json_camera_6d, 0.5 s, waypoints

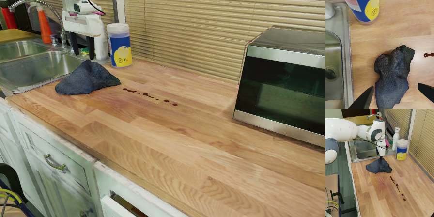R -315 -216 859, -1 86 50, 77 33 -55, 90. Camera 387, 1 -86 -51
{"arm": {"position": [-0.315, -0.216, 0.859], "rotation": [0.638, -0.383, 0.668, 0.770, 0.328, -0.547], "gripper": 0.090}}

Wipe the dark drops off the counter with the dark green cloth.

{"arm": {"position": [-0.319, -0.161, 0.893], "rotation": [0.645, -0.382, 0.662, 0.764, 0.335, -0.551], "gripper": 0.090}}
